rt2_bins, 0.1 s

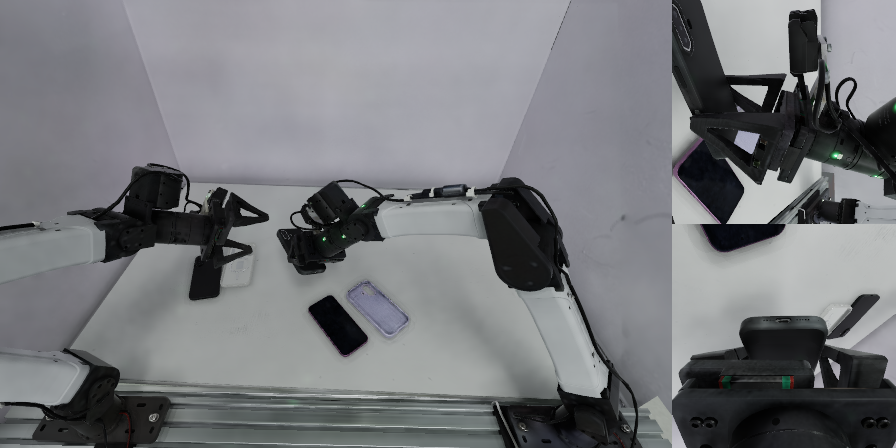R 332 81 97, 31 56 -77, -48 79 39, 75. L 272 175 221, 38 -82 -42, -2 -46 89, 99. Camera -198 11 652, 76 0 -65, 1 -100 2

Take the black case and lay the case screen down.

0 130 131 123 116 122 130 126 128 128 128 128 128 128 0
